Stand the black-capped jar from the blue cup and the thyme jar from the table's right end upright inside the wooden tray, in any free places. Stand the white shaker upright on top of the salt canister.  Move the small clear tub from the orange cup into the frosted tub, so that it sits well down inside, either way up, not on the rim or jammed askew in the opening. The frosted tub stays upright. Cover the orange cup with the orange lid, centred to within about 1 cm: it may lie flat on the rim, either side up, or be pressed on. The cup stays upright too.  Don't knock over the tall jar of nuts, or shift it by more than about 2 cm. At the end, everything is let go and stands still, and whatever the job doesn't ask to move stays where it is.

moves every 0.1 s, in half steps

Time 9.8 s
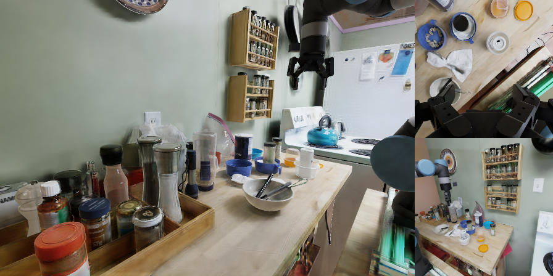C510 R584491425501600499600499504085

R495508507500496500500
R491518516500492500500
R480536533500484500500
R474550542500480500500
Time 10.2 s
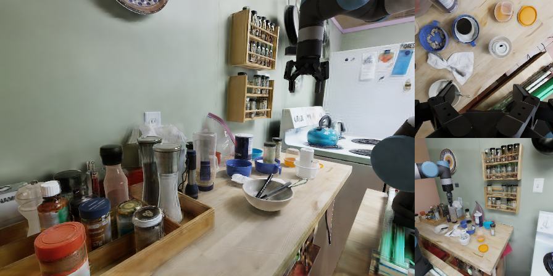C510 R582495429501600500599499511085

R463572558498472500500
R457584570498466500500
R451596579498460500500
R449598582500458500500
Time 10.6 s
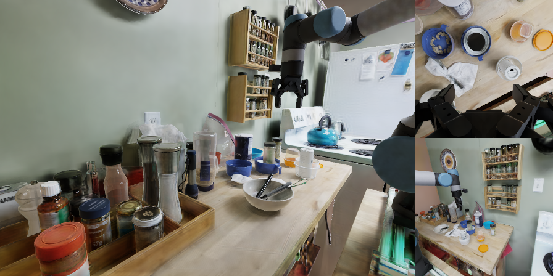C510 R574509442501600500595499532085

R454602575500460500500
R458604568498462500500
R469594547498468500500
R476584533498472500500
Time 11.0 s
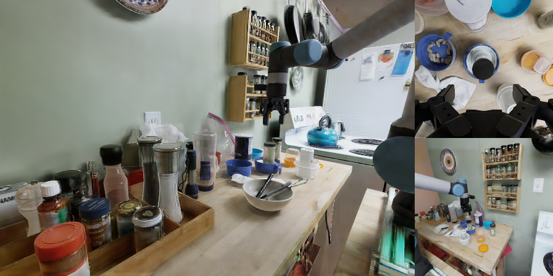C510 R566527454500600500585500553085

R487560517500482500500
R492544510498486500500
R496522501498494500500
R500514498
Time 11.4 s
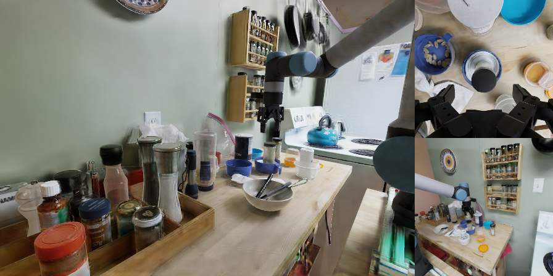C510 R565533457500600500581500559085

R501506496
R501506496
R501506496
R501504496
R502504498
hold
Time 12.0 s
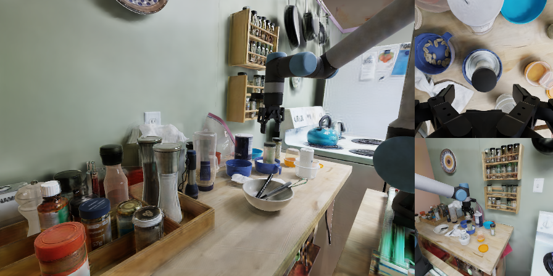C510 R565534456500600500581500559085

hold
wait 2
R500510500
R500522500
R500544500
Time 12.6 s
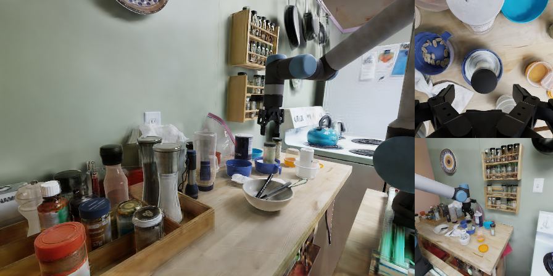C510 R565536456500600500581500559085

R502558500
R502560500
R502554500
R500538500
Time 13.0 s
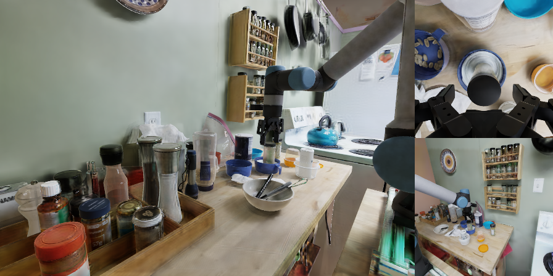C510 R565546456500600500581500559085

R502528500
R500512500
R500506500
hold
